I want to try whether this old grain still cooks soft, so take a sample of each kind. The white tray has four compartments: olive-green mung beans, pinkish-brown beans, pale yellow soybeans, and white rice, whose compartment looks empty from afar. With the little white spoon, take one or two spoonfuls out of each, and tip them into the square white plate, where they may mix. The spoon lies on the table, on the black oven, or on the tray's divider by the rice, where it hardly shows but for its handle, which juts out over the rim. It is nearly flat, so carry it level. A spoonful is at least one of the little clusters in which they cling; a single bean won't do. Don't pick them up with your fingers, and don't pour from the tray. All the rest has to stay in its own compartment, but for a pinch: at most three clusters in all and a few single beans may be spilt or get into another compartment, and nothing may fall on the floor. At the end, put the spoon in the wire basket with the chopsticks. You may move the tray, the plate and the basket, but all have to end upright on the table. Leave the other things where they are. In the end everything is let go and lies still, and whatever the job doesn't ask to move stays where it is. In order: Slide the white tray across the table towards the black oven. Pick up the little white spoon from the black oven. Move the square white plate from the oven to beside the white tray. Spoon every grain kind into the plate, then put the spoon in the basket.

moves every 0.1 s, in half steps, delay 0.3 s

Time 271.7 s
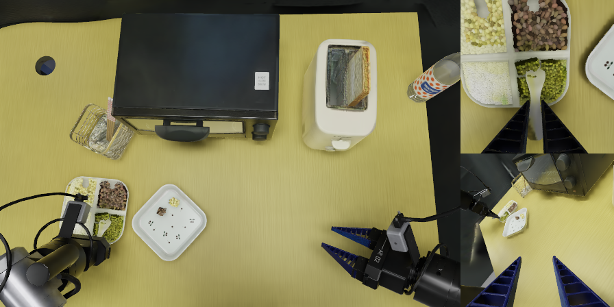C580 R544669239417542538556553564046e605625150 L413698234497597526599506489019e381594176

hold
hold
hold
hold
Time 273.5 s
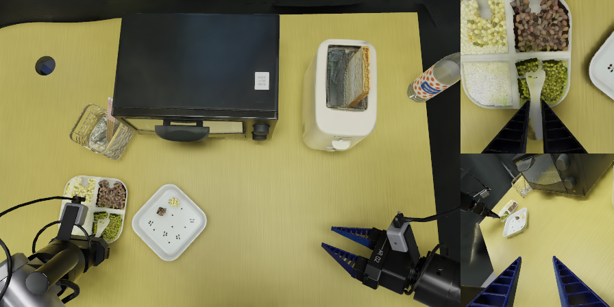C580 R544669239417542538556553564047e605625150 L412699235497595530599506490019e381594174

L501512492530500496490
L498512494530498496490
L494510498524498498490
L494508500520498499490
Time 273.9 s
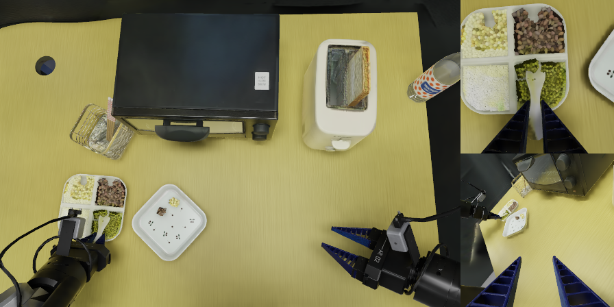C580 R544669239417542538556553564047e605625150 L413701236499587550599506491019e383597162

L496504502518498499490
L496502502514498499490
L494502500514498499490
L496500498518500499490
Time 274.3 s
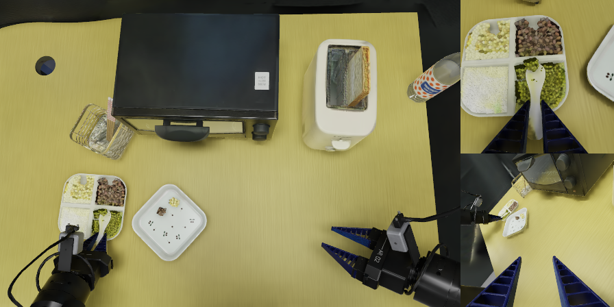C580 R544669239417542538556553564047e605625150 L413702236501575566600506492019e391605146

L495500490522500498490
L491498485526498498490
L489490483518498499490
L489478485508498501490
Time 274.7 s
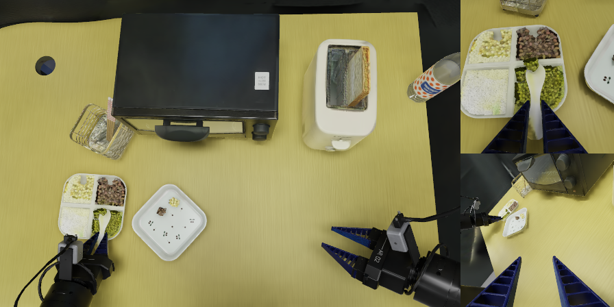C580 R544669239417542538556553564047e605625150 L414702237503564577600505492019e400610136

L494482496
L500494500
L500498502
hold
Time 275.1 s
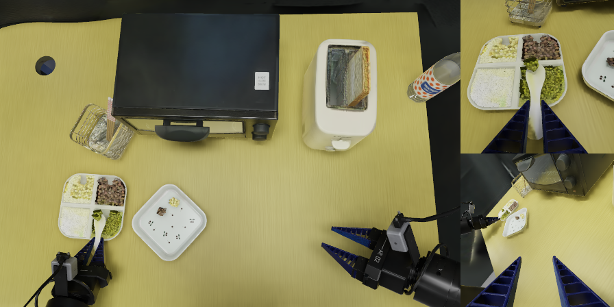C580 R544669239417542538556553564047e605625150 L412699234502558582600505494019e409613127

hold
L502498502
L504498500502500502490
L510498499504500504490
L514498497506500504490
L522496498506502504490
L528498494504502504490
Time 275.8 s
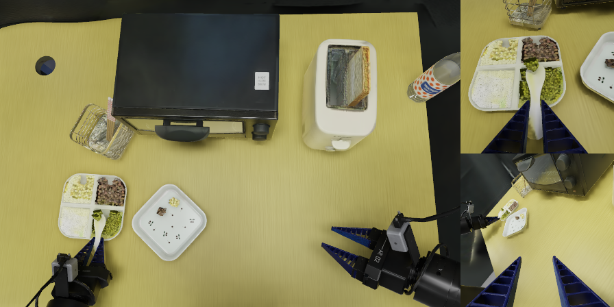C580 R544669239417542538556553564047e605625150 L413699234501556583600507494019e412613126

L541498493504506502490
L549498489504510502490
L555498488502514502490
L559500488500514500490
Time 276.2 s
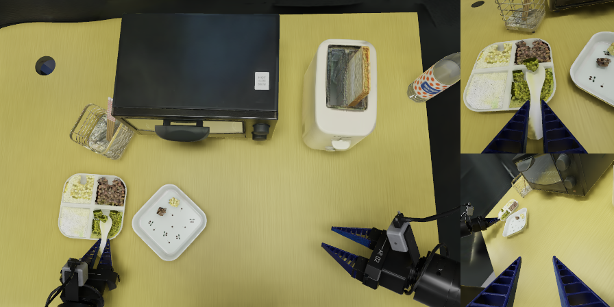C580 R544669239417542538556553564047e605625150 L419698233501553585599511491019e418615123

L563500488500516500490
L565500489500518500490
L559500490500516500490
L553500490500514500490
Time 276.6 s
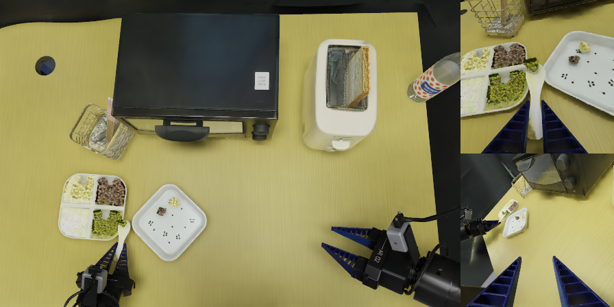C580 R544669239417542538556553564047e605625150 L429698231508553585598513483019e421616121

L543500491500512500490
L535500492500510498490
L520498495494506500490
L508498499488504503490
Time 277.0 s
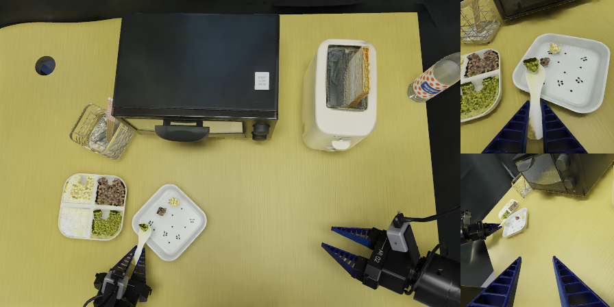C580 R544669239417542538556553564047e605625150 L441698229518553583595513471019e419615122

L508494503478502504490
L510494501468502504490
L516490503466504506490
L514490505465504508490
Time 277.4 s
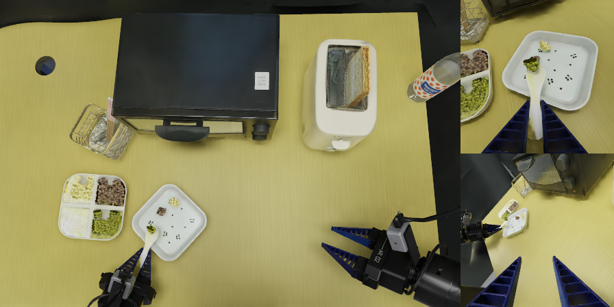C580 R544669239417542538556553564047e605625150 L443698228519559578594512468019e412613126

L514488507467504508490
L511486509467502508490
L509484511467502510490
L507482515469504514490
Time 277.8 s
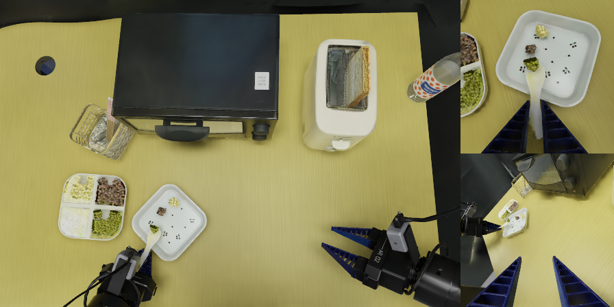C580 R544669239417542538556553564047e605625150 L444698227515581556593507465019e392610149

L507484517469502514490
L509486519471502512490
L505490516477502510490
L501494514481500509490
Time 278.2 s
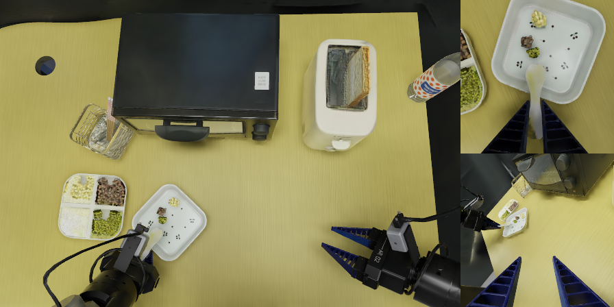C580 R544669239417542538556553564047e605625150 L445695227508594533593506463019e390614168

L499498508490500505490
L500498506
L494492500494498502490
L488482503490494501490
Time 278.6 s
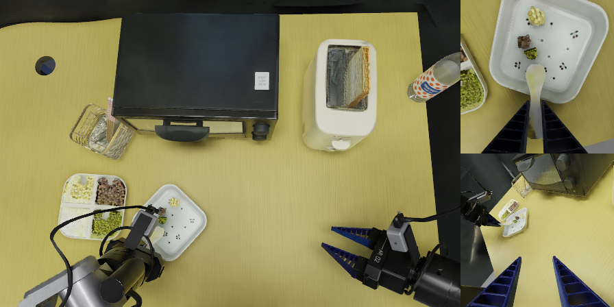C580 R544669239417542538556553564047e605625150 L446694230502598520592506462019e393619181

L461472515488488505490
L441468518484484505490
L430476521486484505490
L426486521488488505490e477448520
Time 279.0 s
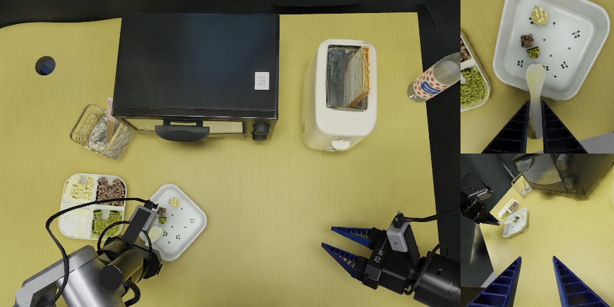C580 R544669239417542538556553564047e605625150 L443691230500599512593504465019e392617185

L437490516488490505490e479450519
L435492517488490505490
L433496515488488503490
L432496519490488503490
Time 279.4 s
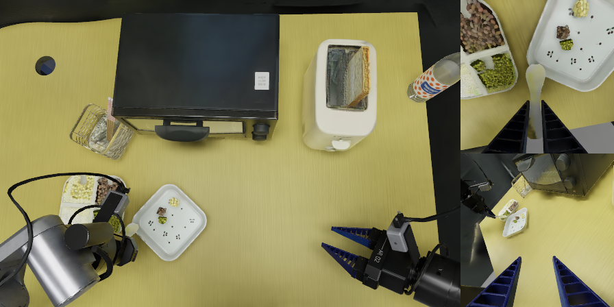C580 R544669239417542538556553564047e605625150 L429687233497600502596504473019e388609188

L435494517488488503490
L429494517488488505490e496474522
L433496517490488505490e496474522
L441500514490490503490
